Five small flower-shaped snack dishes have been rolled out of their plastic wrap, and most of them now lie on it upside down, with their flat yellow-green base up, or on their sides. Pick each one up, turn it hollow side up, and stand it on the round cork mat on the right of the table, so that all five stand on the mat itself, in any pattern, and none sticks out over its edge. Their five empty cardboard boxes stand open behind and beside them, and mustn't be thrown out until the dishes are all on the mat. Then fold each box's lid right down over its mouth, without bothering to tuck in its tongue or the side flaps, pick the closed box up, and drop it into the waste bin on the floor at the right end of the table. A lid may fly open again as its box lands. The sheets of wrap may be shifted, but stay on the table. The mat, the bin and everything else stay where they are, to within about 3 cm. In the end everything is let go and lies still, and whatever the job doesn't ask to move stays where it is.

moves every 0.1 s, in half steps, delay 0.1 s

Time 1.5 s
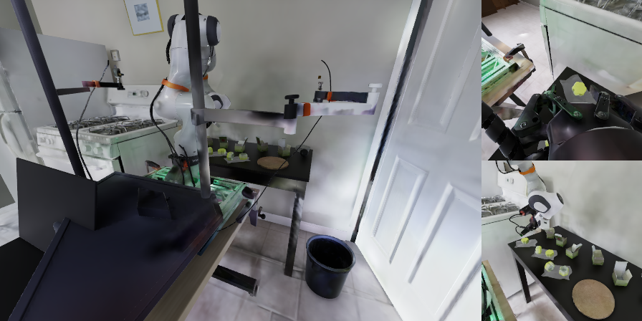C522 R416583547427567486481499598079e454449476

R491534556499518510500
R496512541502510507500
R498498529503506503500
R501492522
R500492517
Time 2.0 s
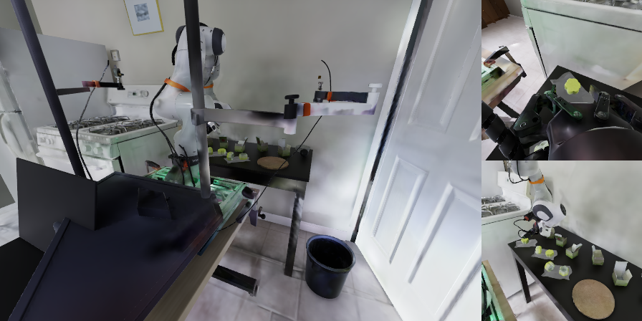C522 R414590553422562491490502600079e457455485

R501494515
R501496511
R502498507
hold
hold
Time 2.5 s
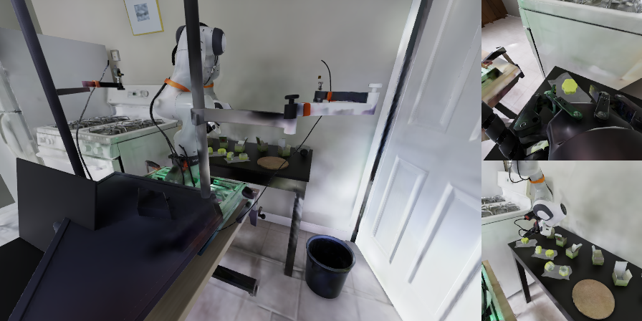C522 R414589555422562493492500600079e457455485

hold
hold
hold
R490514499
R481526500
R465550498
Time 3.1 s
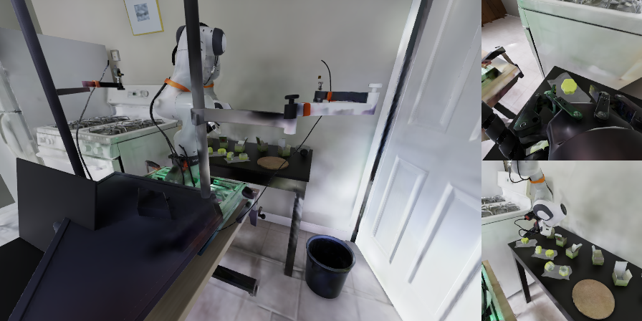C522 R414590556422562494492500600079e458456486

R451572496498496499500
R449582495
R452584498
R463568502
R473554504
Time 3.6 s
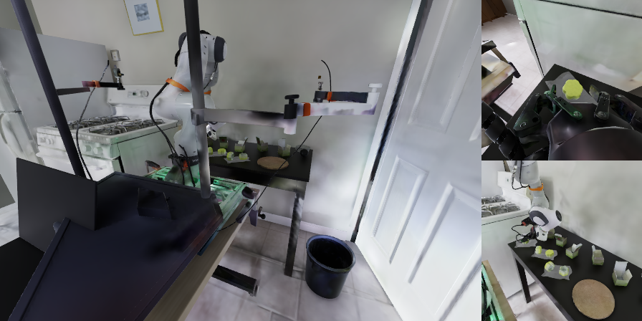C522 R407601554422562493491500600079e458461492

R485532506
R492516506
R496508507
R496504505
R497504503501500498460
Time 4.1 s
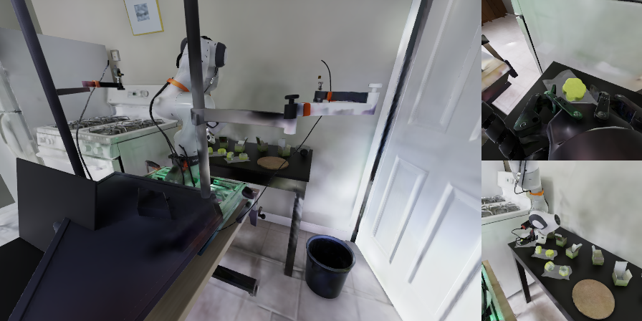C522 R404606555421561493491501600079e458465496

R496504501501500498460
R496504499501500498460
R498504499500498500460
R503504499500498500460
R504504499500500500460
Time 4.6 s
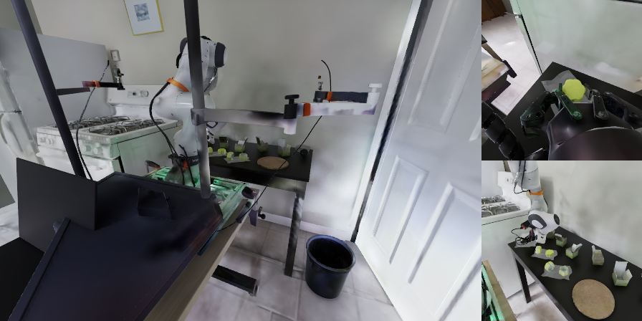C522 R403606555421561493491500600051e457465496

R505502498500500500460
R505502498498500499460
R505502498
R505502498
R505490498499498496490
R505476498499496489490
R505472498503488467490
R506468496506482447490
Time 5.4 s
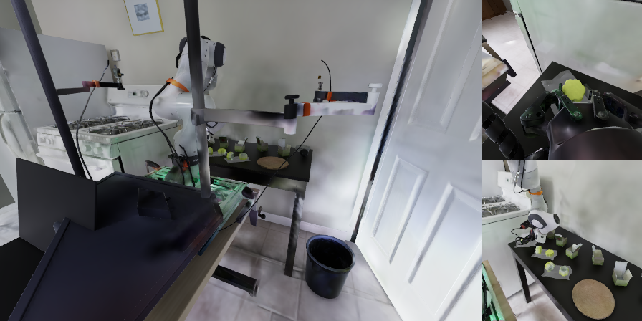C522 R404606555423563493490499599051e455464495

R505468491511474425490
R503466484515472412490
R505468479520472410490
R508470475524472411490
R515474475526474418490
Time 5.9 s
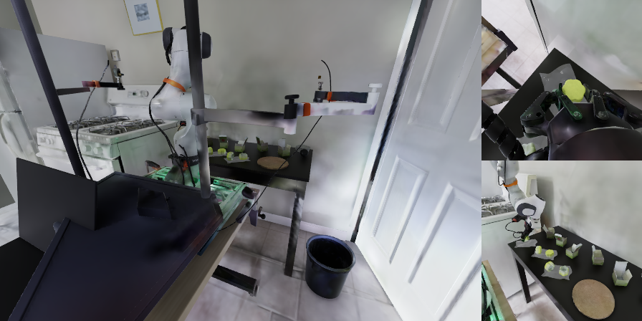C522 R403604558463592489472500596051e440457488

R520480477528476425490
R522484480530478430490
R520486484532480433490
R518488485535478434490
R515490488537478435490
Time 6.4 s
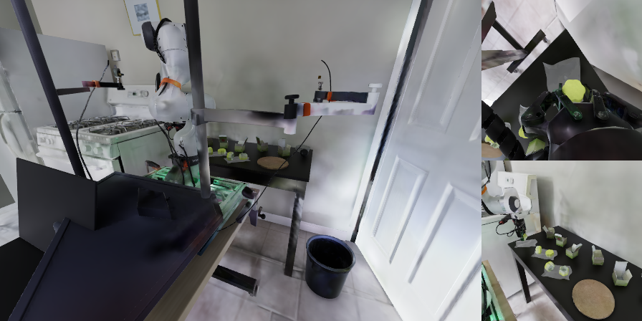C522 R404602556513599506454501589051e423453479

R514496490539478437490
R518504491538480439490
R520514496530486451490
R522522503523490464490
R524522510515496475490
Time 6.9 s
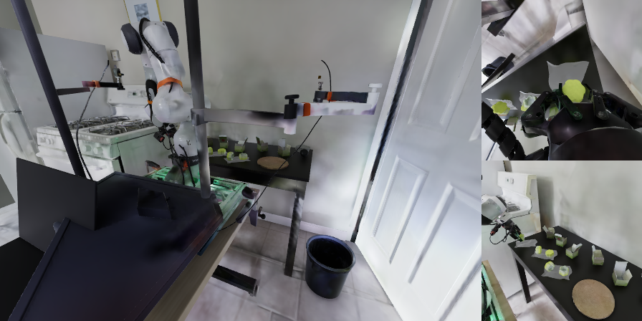C522 R403603554542585531441500581051e408455471

R524520517510500484490
R524514517506500489490
R520508515504500493490
R516502510504500493490
R513500506
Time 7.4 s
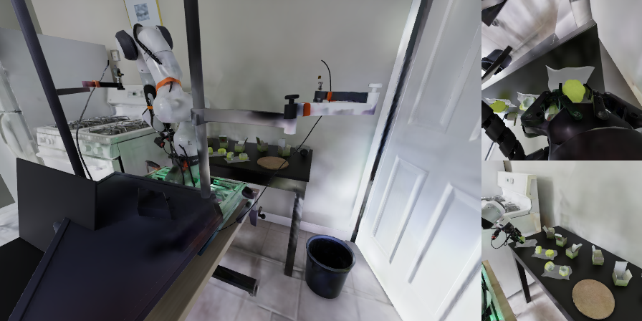C522 R404607554547581535441500580051e402459471

R513500505
R513500505
R513500505
R513500505
R512500502
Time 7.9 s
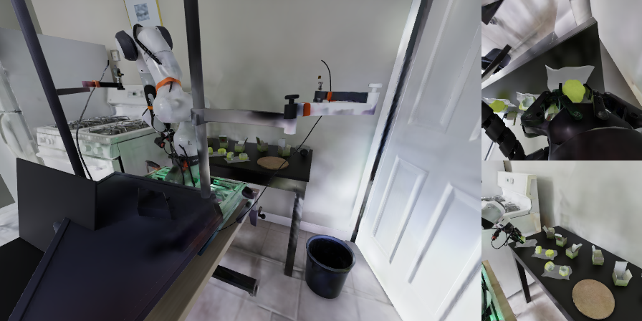C522 R405607555548580536440500580051e402459471

R508500501
R506500500
hold
hold
hold
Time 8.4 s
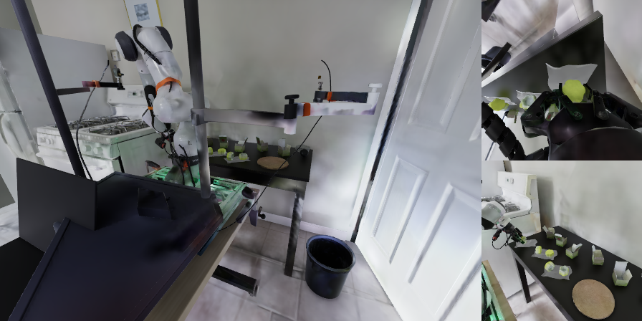C522 R406607555550579536441500580051e402460472

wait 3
R496500499
R496500499
R496500499499500502528
R496500499499500502528
R496500499499500502528
R496500499499500502521
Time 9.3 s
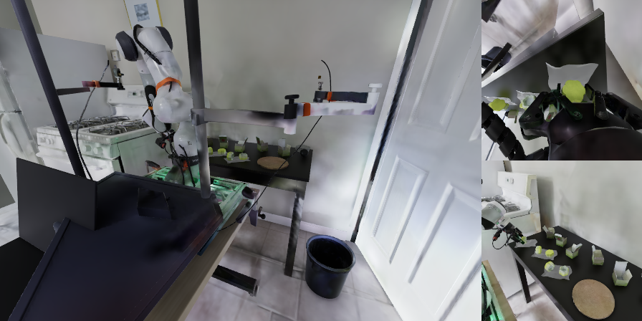C522 R406607555550579536441500581062e402460472

R498488499496500507513
R498476499491500514500
R498464499480500527500
R498456495471500541500
R499452489463500551500
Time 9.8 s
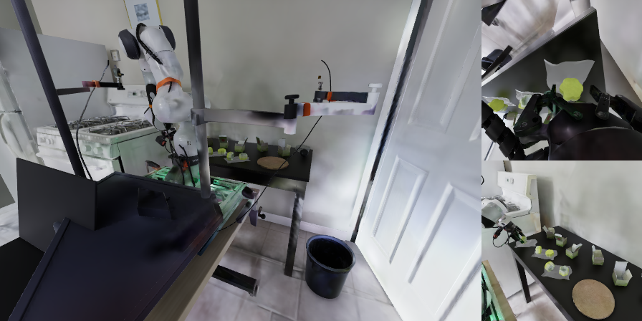C522 R406605557545583532441501581079e406458473

R501450484460498556500
R499456478461498558500
R495460477463496557500
R493470477463496559500
R493478478463496559500
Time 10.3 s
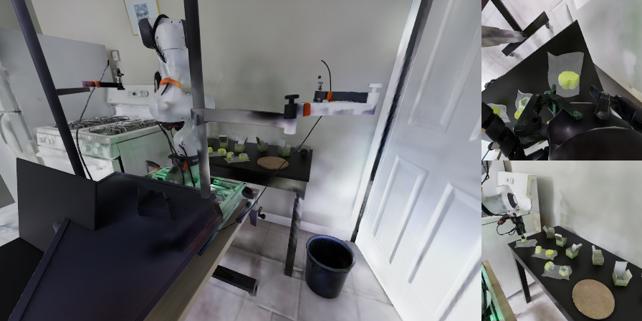C522 R406598557514599509442501582079e425451476

R497486478455498563500
R493492483452498566500
R490504492448498571500
R485520501448498577500
R482548509452500572500
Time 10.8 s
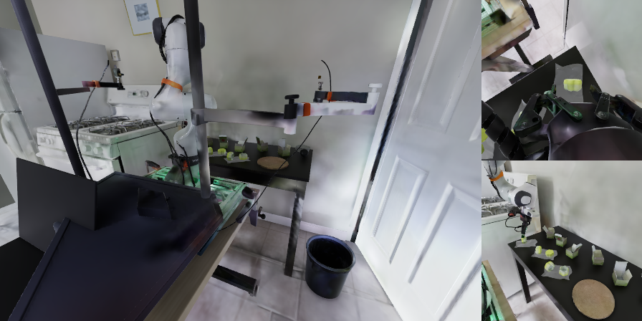C522 R407594553479596483442502581079e437450479

R481570512454500567500
R478578514466500550500
R476578515475500536500
R475556512486502523500
R475530511491502514500
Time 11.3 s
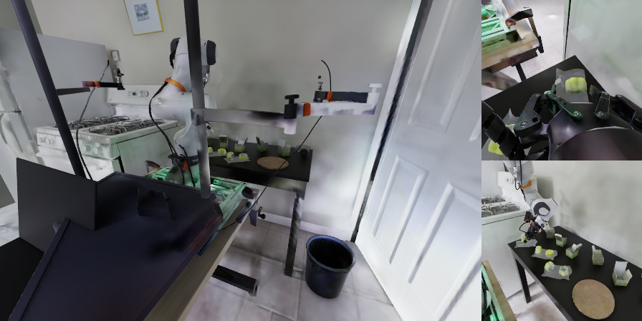C522 R407603553447574460441501580079e447465497

R478510507495502509500
R484500505496502505500
R489500502496502505500
R492504499497504503500
R494506498497502503460
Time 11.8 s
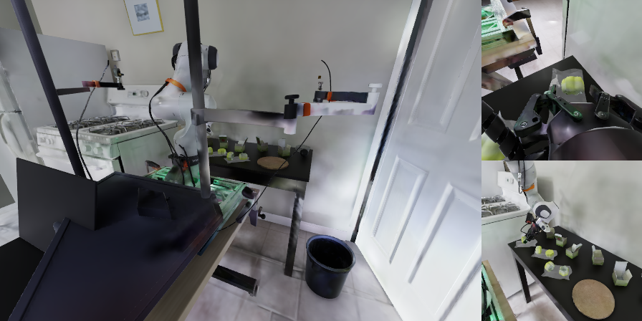C522 R405605554444572458440500580079e447469501

R497508497497502501460
R501508498500500500460
R502506501500500500460
R501502503500500500460
R499500502501500498460
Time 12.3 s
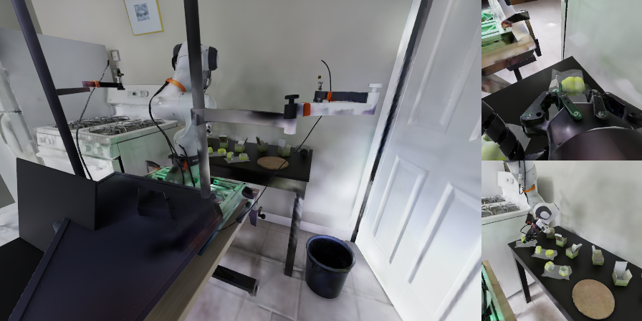C522 R405605554442570458441500581051e447469501

R499500502501498498460
R498500499501498498460
hold
hold
hold
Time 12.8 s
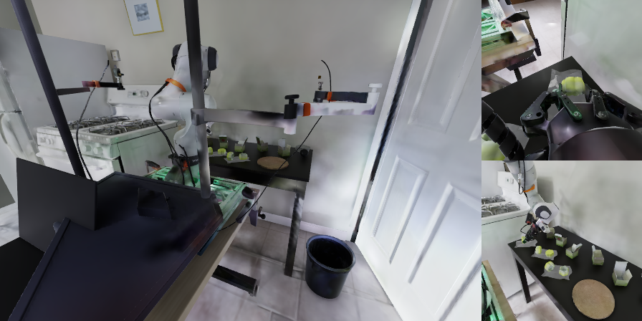C522 R404605554443570458441500581051e447469501

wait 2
R503482499
R503464499
R505442498
R510422497501502498490
R538418488506510489490
R565420478511518480490
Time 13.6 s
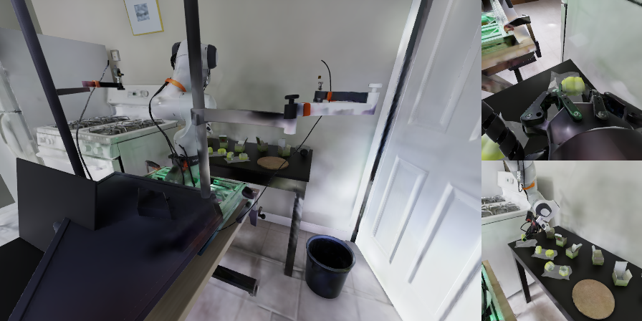C522 R404600556443571459441499581051e447466498

R610430457517526468490
R644440444523534457490
R670450431524538449490
R680456425525540447490
R682462421523540445490
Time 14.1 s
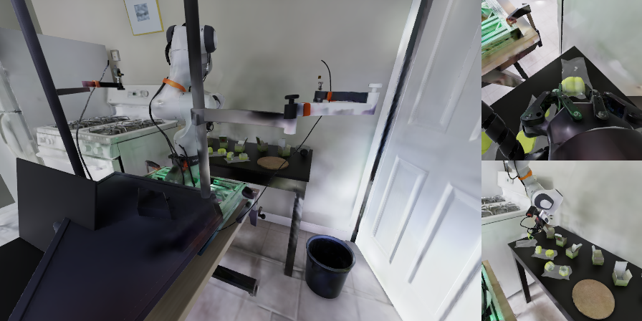C522 R427591553453585476455501589051e448453483

R681468423521542446490
R678474424519540445490
R679480428516540446490
R675484433514540446490
R674486437514540448490
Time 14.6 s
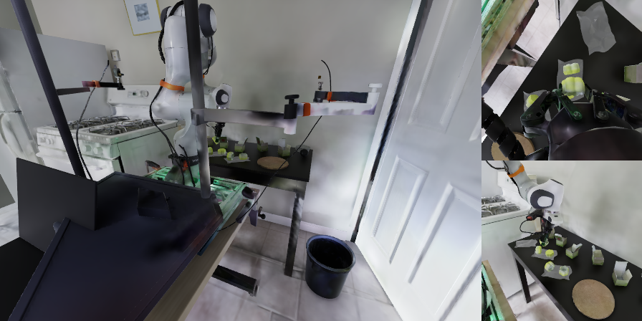C522 R463587543481598493479503598051e451443464

R668488442511538449490
R665490445511536449490
R659494449509536450490
R656498452506534451490
R655502456504534453490
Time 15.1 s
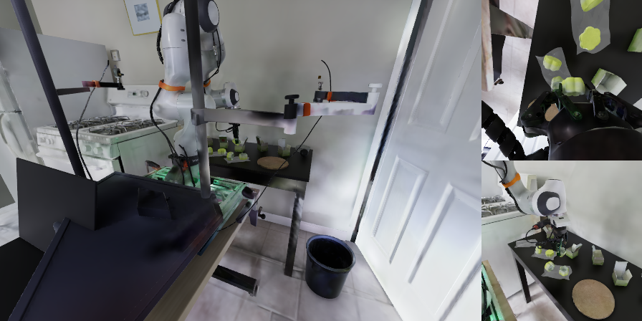C522 R495586533512599496501504600051e455441457

R660510460502534452490
R666518466498536451490
R671524470494536449490
R675534471488536449490
R676542474486536449490
